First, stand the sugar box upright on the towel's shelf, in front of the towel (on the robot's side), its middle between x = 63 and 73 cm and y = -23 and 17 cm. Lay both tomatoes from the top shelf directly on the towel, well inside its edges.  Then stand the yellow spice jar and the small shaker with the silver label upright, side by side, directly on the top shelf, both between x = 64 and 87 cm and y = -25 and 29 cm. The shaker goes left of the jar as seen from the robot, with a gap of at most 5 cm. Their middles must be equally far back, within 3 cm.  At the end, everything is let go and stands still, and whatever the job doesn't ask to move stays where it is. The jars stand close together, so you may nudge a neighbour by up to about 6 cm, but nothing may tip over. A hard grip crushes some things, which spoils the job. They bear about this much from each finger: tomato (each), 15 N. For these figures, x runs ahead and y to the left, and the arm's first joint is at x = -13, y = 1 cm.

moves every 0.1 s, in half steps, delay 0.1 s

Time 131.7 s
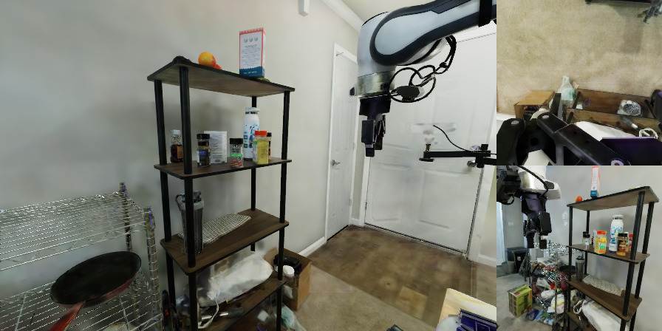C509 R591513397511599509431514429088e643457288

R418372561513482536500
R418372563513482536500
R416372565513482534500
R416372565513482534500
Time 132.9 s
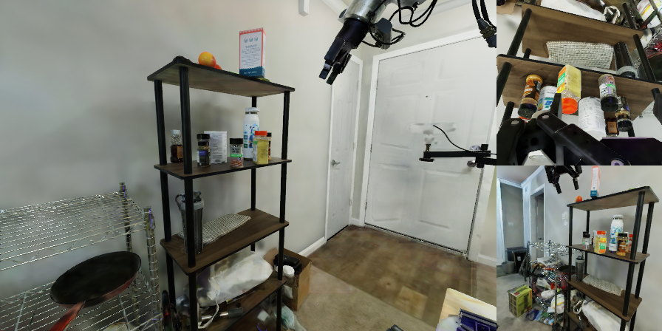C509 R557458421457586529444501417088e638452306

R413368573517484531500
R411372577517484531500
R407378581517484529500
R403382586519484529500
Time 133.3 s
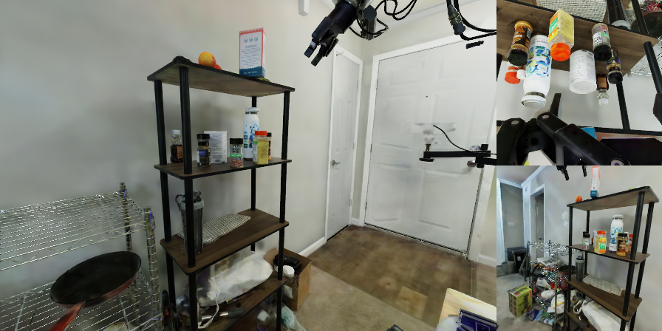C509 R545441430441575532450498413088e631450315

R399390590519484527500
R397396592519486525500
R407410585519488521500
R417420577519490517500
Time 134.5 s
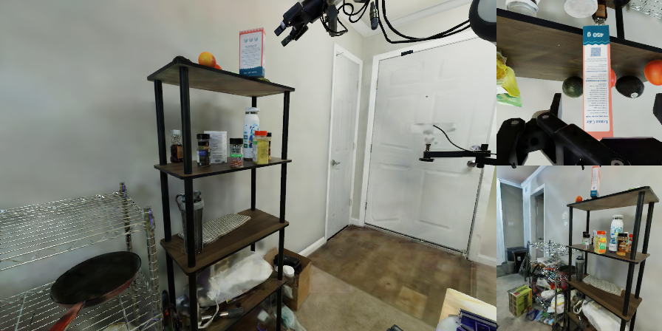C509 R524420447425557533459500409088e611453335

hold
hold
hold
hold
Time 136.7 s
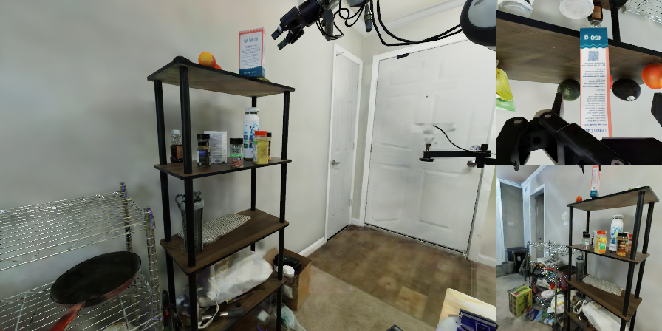C509 R519425448424558529463498407075e608454337

R422530547506500502495
R433516542506502502500
R445502538506502500500
R459494533506502500500
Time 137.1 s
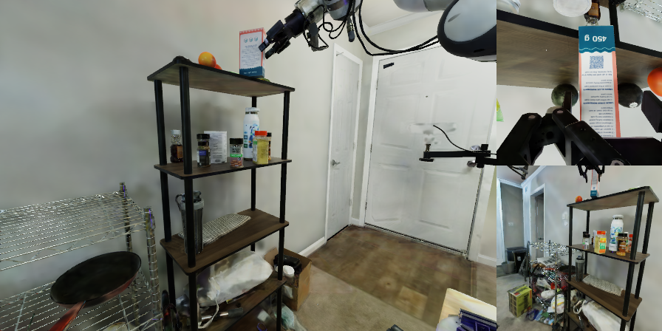C509 R509430452423557528464497407069e603456340

R467492529506504500500
R475496523
R479496517
R483496515
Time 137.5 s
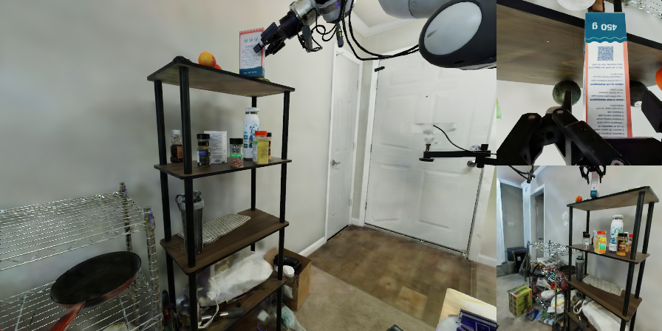C509 R506430455423556530464500407069e600458344

R486496512
R490498510
R490498508
R490498506
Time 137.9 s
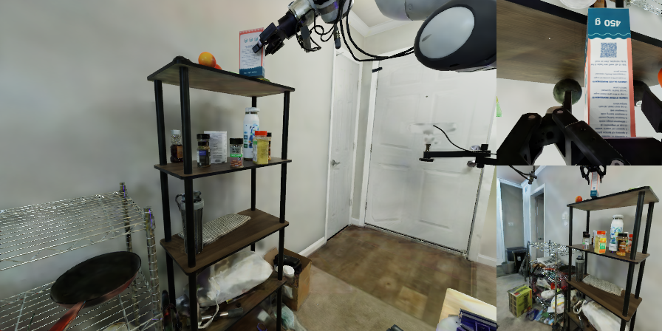C509 R506429455423556530464500407069e599459345

R492498506
R494500504500502500460
R498500504500500500460
R500500502500500500460
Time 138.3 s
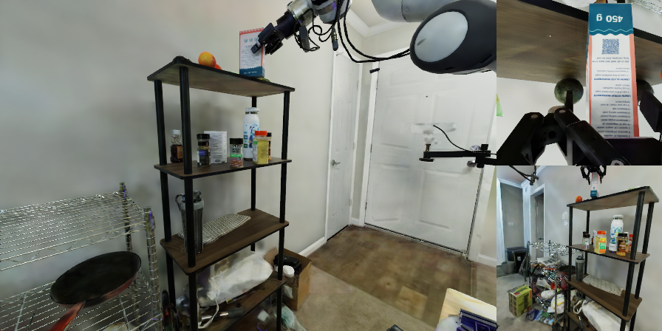C509 R504429456423556531463500407057e598459345

R502500500500500500460
R502500498500500500460
R500500498500500500462
R500500498500500500466
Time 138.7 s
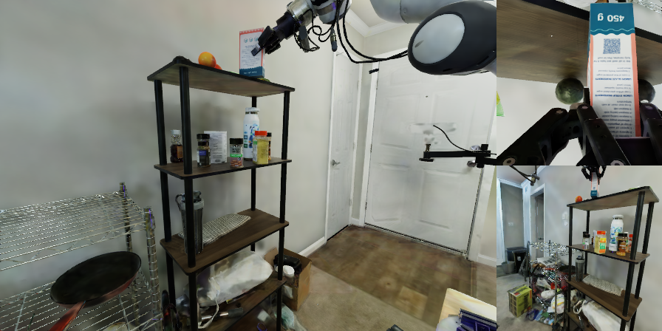C509 R504429457423556531463500407033e598460346

R500500498500500500467
R500500498500500500467
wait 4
R502494496
R504488496
R506480496
R510474494
R510470498
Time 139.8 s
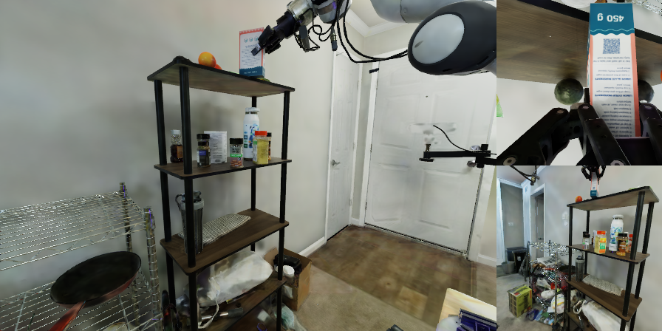C509 R505429456424557530463500407033e598460346

R508464502
R506464504
R502464504
R500468504
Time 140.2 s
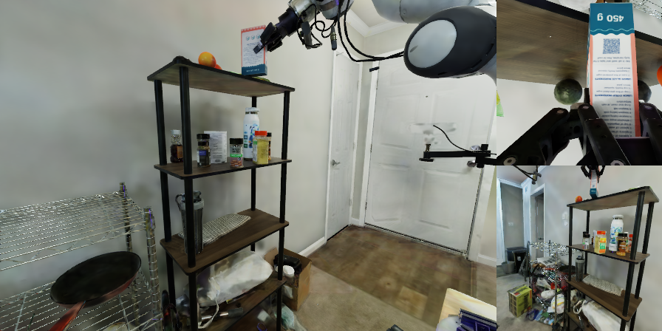C509 R507427455424558530463499407033e597461348

R498472502
R496474502
R496476502
R498476502
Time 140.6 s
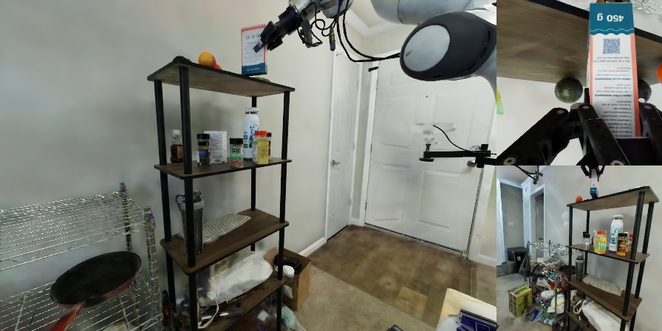C509 R506427455424558530463500407033e597461349

R500478502502500506490
R500480502
R500488502
R500494502
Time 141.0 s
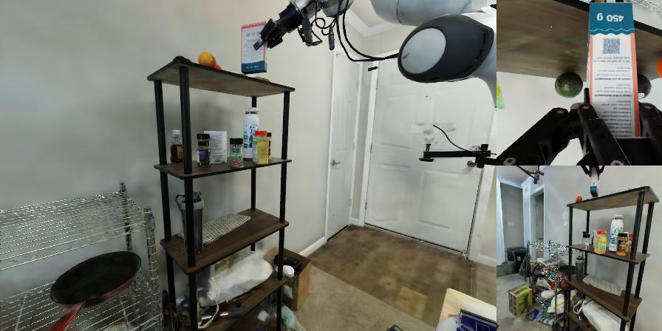C509 R507424455423556530463500407033e597462350

hold
hold
hold
hold
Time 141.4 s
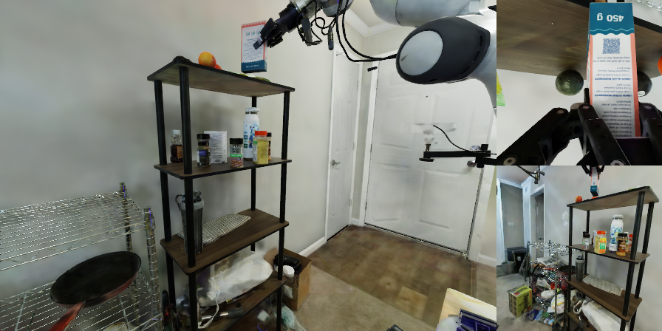C509 R506424456423556531463500407033e597462350

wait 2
R508498496
R516498491
R533496485500502500490
R551494476500504498490
R569494466498512496490
R578494455498518494490
R580500443494528492490
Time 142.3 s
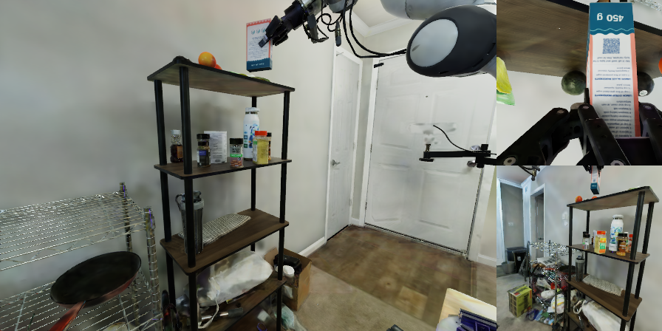C509 R514421455426557535457500409033e601458344

R580508435492534492490
R576530433490540490490
R572548431490542488490
R558578440492536488490
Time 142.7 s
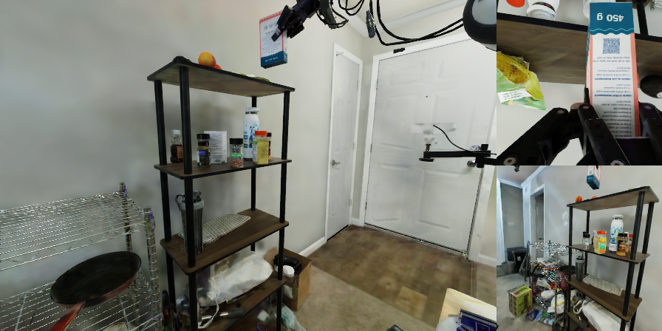C509 R527420448439563548438499422033e611452332

R546598448494528490490
R531592461496516492490
R523602469498510492490
R519606477500508494490
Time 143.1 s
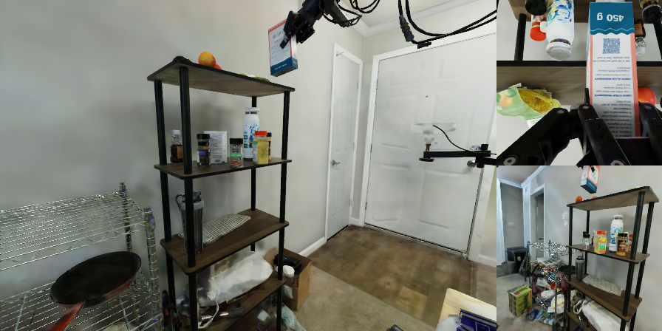C509 R532430444448568552428497431033e620450323

R517608481500506494490
R515612481502504492490
R515614483502504492490
R513614484502504492490
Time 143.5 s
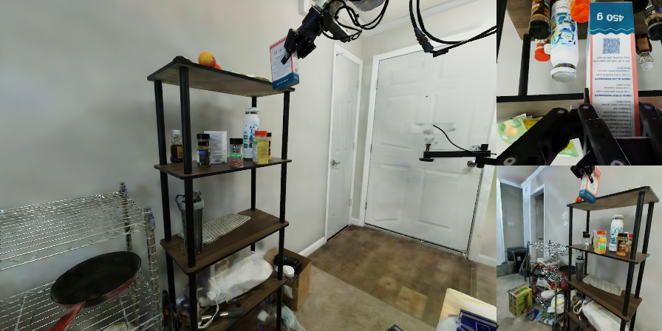C509 R533444444451570552425496434033e625450319

R511588482504502494490
R511588482504500494490
R513590482506500494490
R515600481504502492490
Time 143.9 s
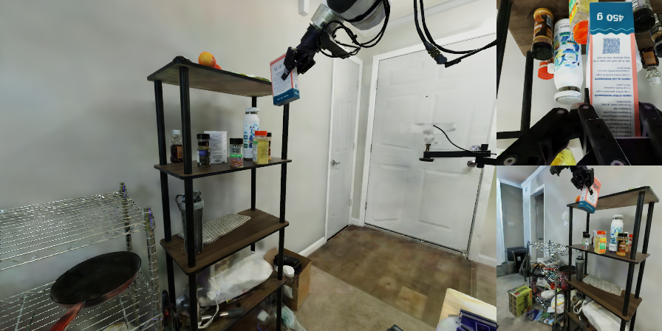C509 R534457444453572551423495436033e628450316

R513584482506500492490
R511586480504500492490
R509588480506500494490
R511598480504502492490
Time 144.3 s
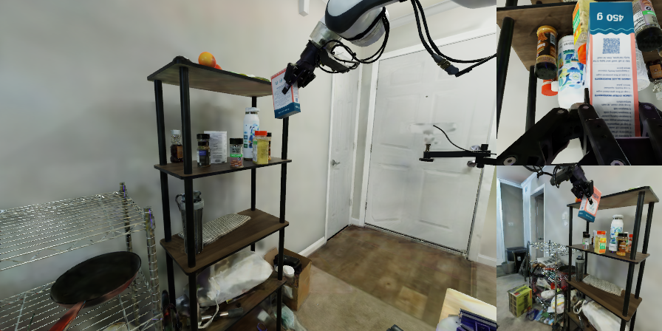C509 R535469444455573551421495438033e629450314

R511580480506500492490
R511584480506500492490
R509586480506500494490
R511598478504500494490
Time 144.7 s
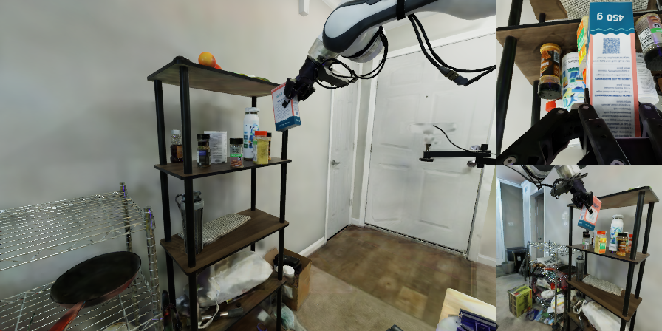C509 R536481445458575551419495441033e630450314

R509580476504498494490
R509582476504498492490
R509584478506498492490
R509594478506498492490
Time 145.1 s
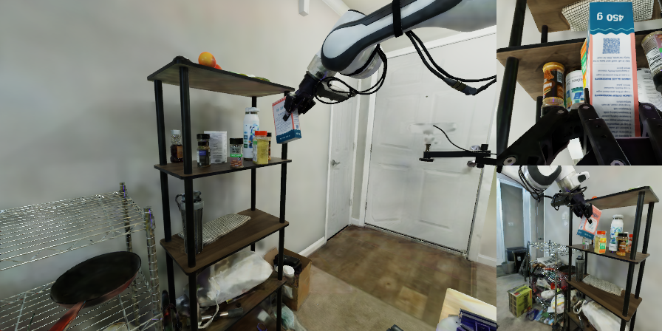C509 R538493444460576551418495443033e630450313

R507578478506498492490
R505582480504498492490
R503586482504498492490
R503596484504498492490
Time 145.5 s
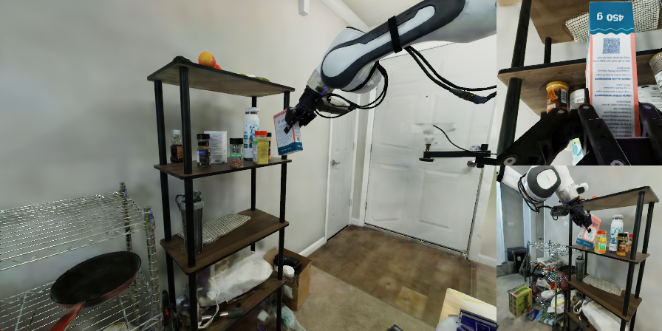C509 R539504444462578550417495445033e629450314

R501580484506498492490
R501584484506498492490
R499588484506496492490
R501596482504496492490
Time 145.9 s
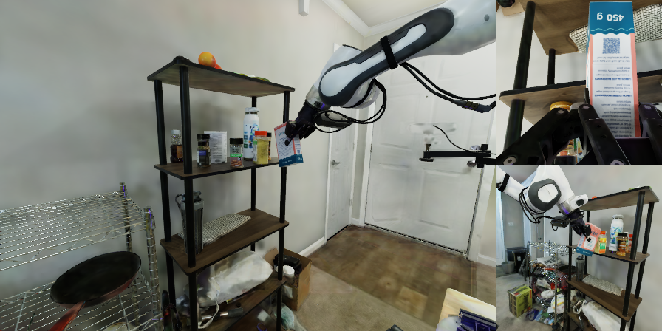C509 R540516444465579550415495448033e627450315

R499578482504496492490
R499582482504496492490
R499584482504496492490
R501594482504496492490
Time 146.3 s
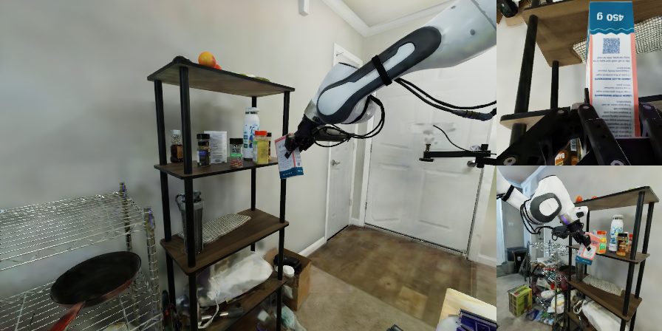C509 R541528444467581549414495450033e623450318

R499578480504496492490
R499580480504496492490
R497584480504494494490
R497592478502494494490
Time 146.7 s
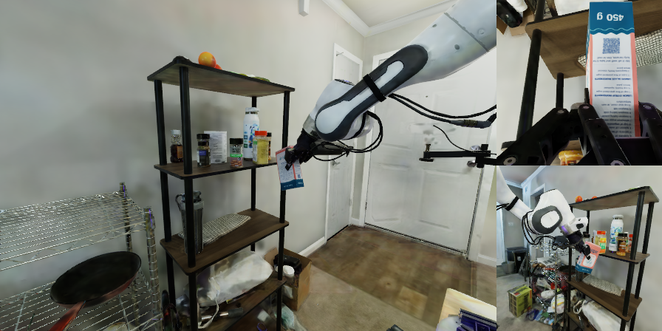C509 R542540445470582549412496452033e619450322

R497576478504494494490
R497580480502494494490
R495582484504494494490
R493592484504494494490
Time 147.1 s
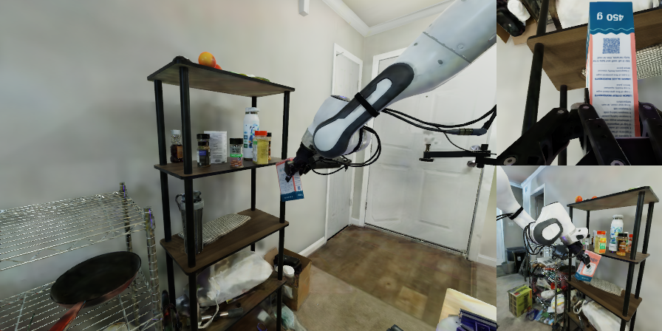C509 R543552445472583548411497454033e614451327

R493574482504494494490
R488578488504492496490
R482578497504492496490
R478584503506492498490
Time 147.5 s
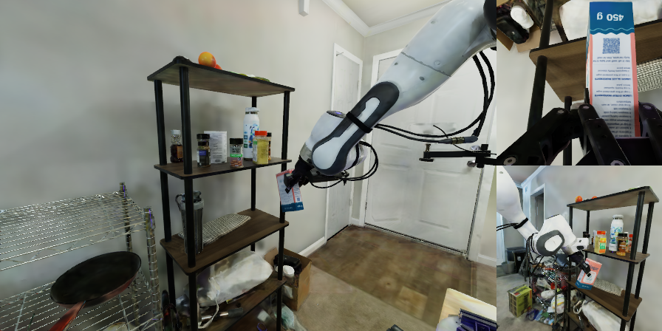C509 R543564447474583549410498456033e608453333

R478568501506490498490
R470566513508490500490
R465562525508490500490
R457566536510490502490
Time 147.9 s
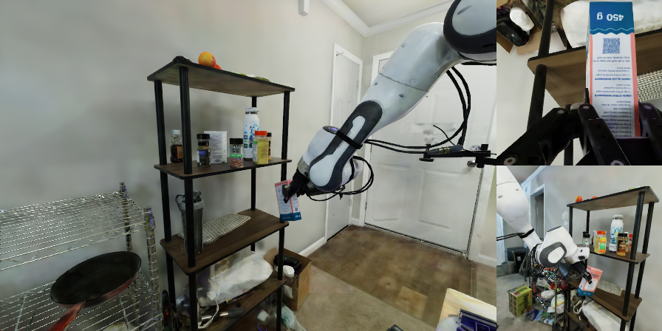C509 R542575450474583550410498457033e601457342

R461552525508490500490
R455550534510488502490
R449546540512488504490
R444546550514486503490
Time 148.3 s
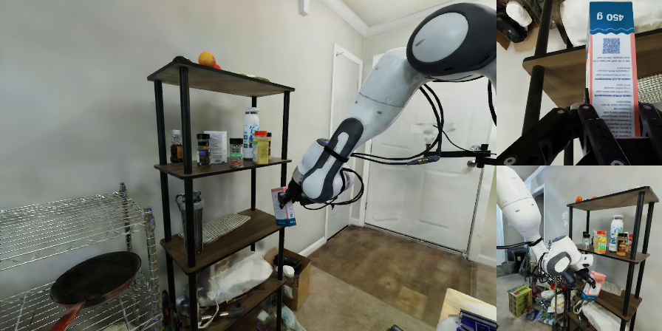C509 R538583457473581552410498456033e595463351

R453536538512488502490
R449534542512486504490
R444532546514486503490
R438530556518484505490
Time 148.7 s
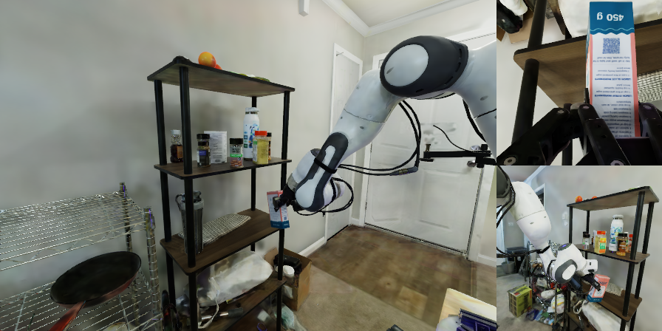C509 R534589466471578556410498456032e590471360

R445524540516484503490
R442526544518484505490
R438526548522484505490
R432524556526484507490
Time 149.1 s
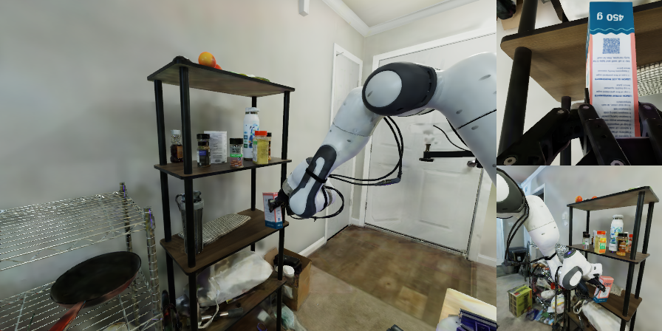C509 R529594476467573560411497455032e587480367

R439518540522484505490
R441518538524486505490
R445514534524488505490
R447510532526488505490
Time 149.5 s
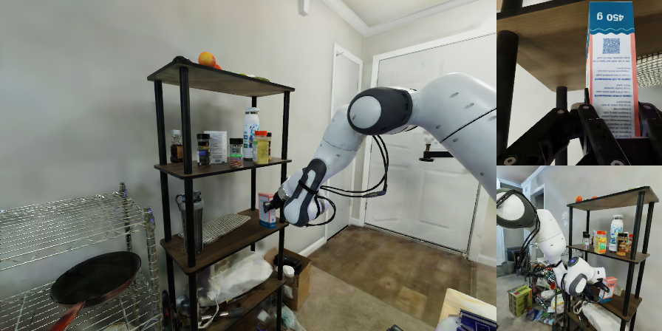C509 R524598484463566566411496454032e583490373

R451508526524488503490
R456504514520488501490
R462504503518488497490
R466504495514488496490
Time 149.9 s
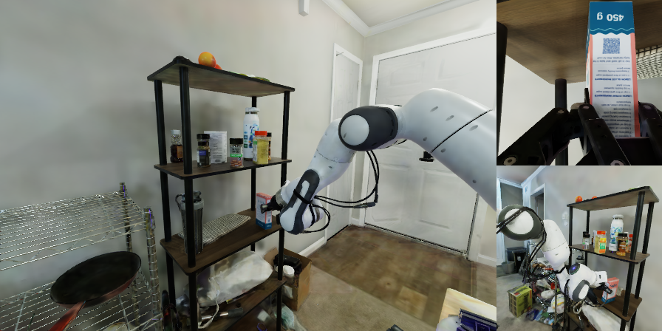C509 R521602490461560570411495454032e581498377

R470504489514488496490
R469504485512486494490
R471504483512486494490
R473508481510488494490
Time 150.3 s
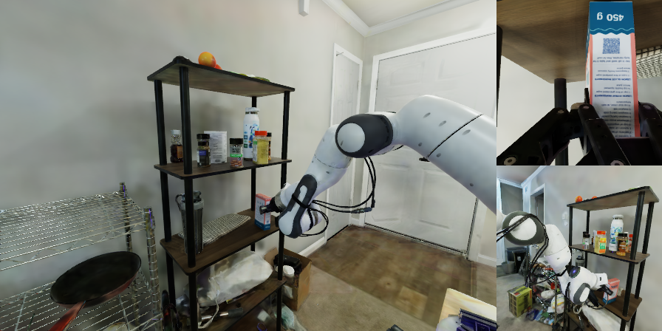C509 R520603491460558571411495454032e580501378

R473510479510488492490
R475510477508488492490
R475508477508488490490e490504496
R477508475506488490490
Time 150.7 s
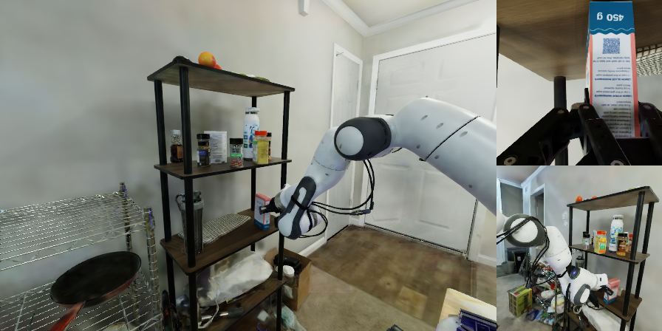C509 R520603492459556572411495454032e580503379

R477508473506488490490
R477508473506488492490
R477508473504488492490
R479508473504490494490
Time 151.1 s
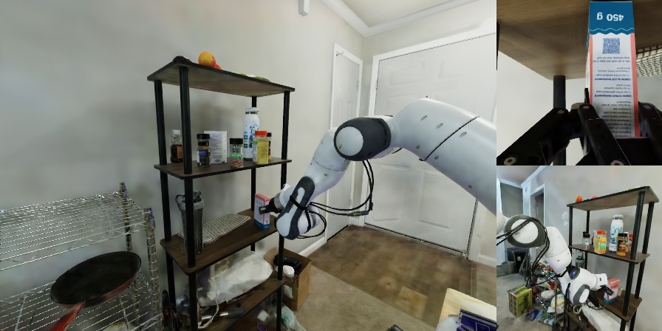C509 R519604492459556572412498452032e579503379

R483506477502492496490
R489506480500494498490
R498504486
R502504490
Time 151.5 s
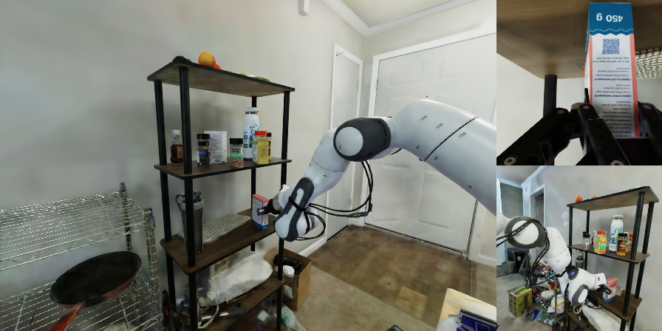C509 R517604490458555572414500449032e579504378

R502504490
R502504492
R502504492
R502504492
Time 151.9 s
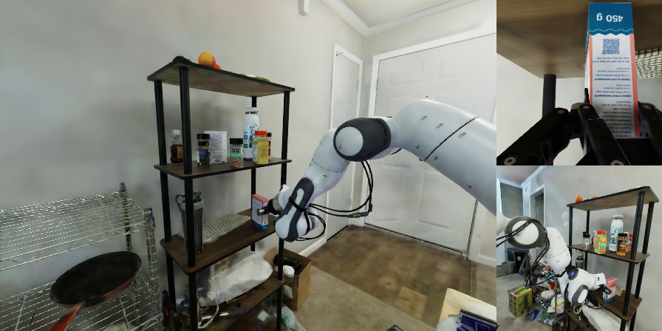C509 R517604489457555572414500449032e579504378

R504504494
R504504494
R504504494
R504504496
R504504498
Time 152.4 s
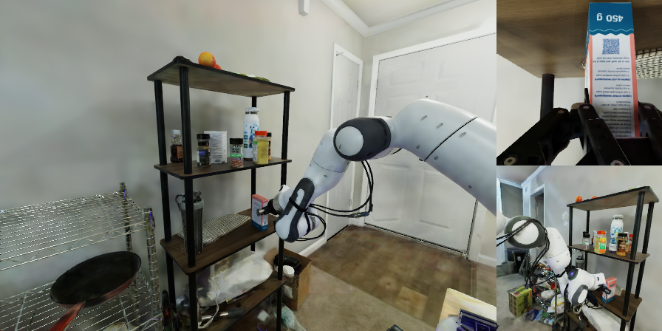C509 R516604489457555572414500448032e579503378

R504504498
R504504500498502500534
R504504500498502500534
R504504500498502500534
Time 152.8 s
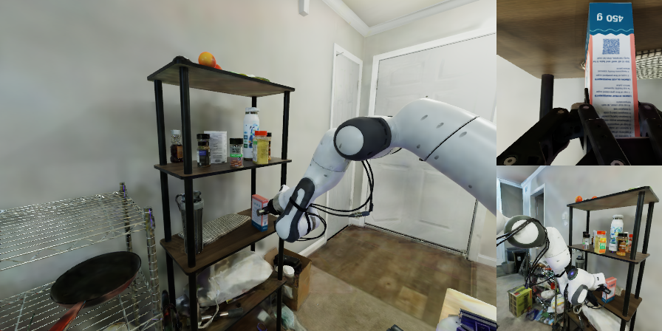C509 R517605488457556571414500448040e579503378

R502496504500502500526
R498488510502502500517
R496486512502502500508
R496488510
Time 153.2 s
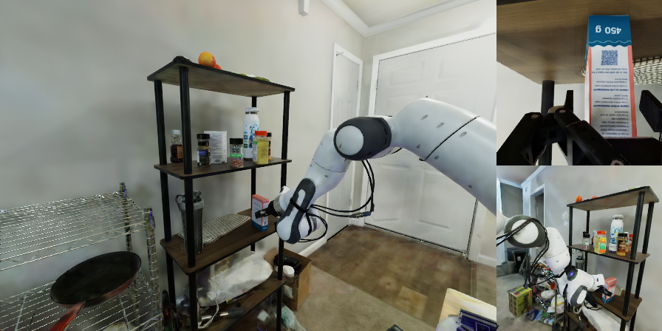C509 R517606487458557571414500449066e579503378

R498492510
R498496508
R500500506
R500502504
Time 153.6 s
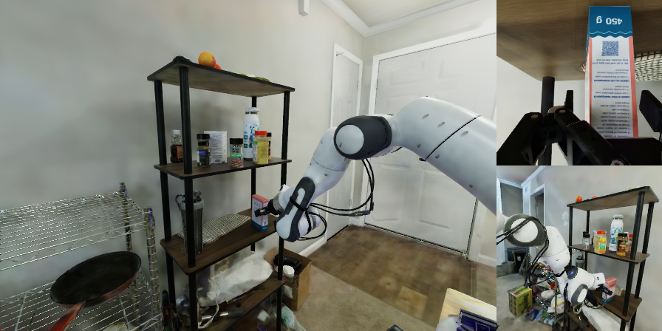C509 R517604488458556571414500449066e579502378

R500502504
R500504502
R511496484496500498500
R523490465492500494500
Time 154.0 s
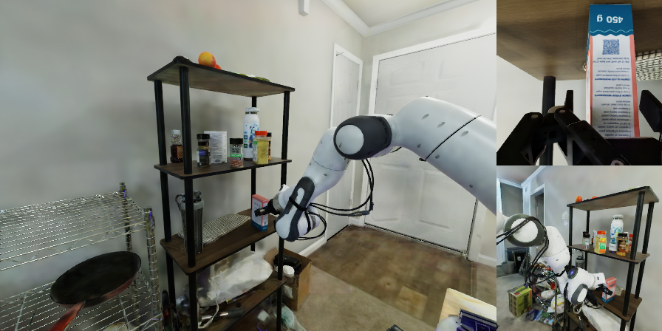C509 R517604488458557571414500449066e579501377

R534478439486498491510
R543466416482498489510
R545458406482496489508
R538438381478494487500
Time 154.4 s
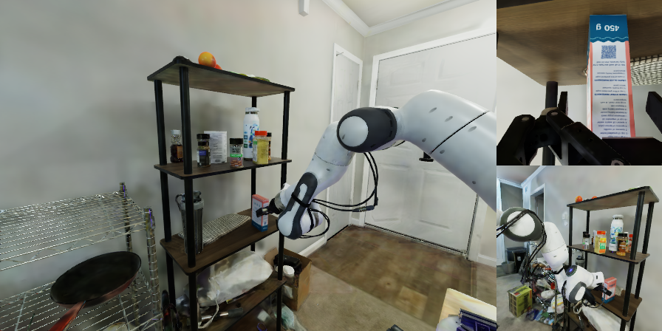C509 R521602483461562568413500450077e581494374

R533426359475490483500
R518408341475486483500
R513426371482486487500
R509420368484484487500
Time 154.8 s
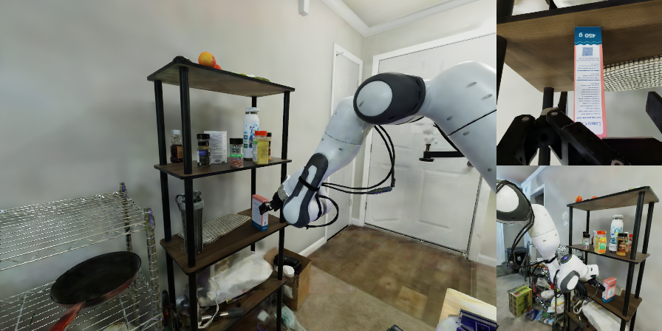C509 R522591468463570560414499449077e585478364

R507414370486484487500
R501400366486482487500
R493378368490482490500
R490364376492482492500
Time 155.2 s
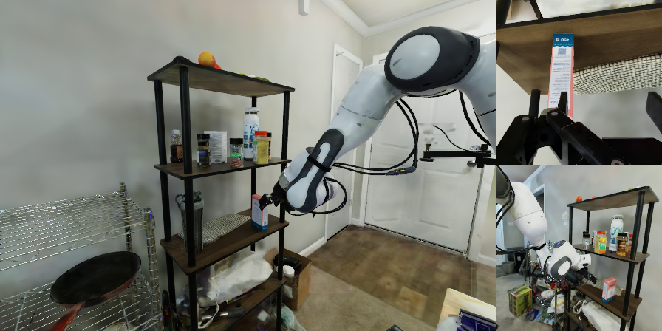C509 R520579453463576553417498445077e592465350

R490354390496482494500
R489352402500482494500
R487348420504484498500
R486348436508486500500
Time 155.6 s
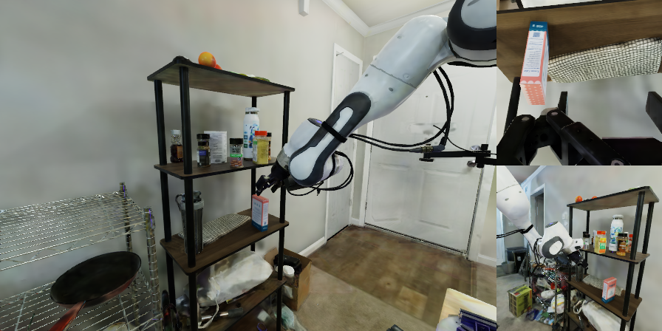C509 R515557440460578549420497440077e602455335

R484350451510488502500
R478352457510488502500
R475352461510488504500
R467348465512488504500
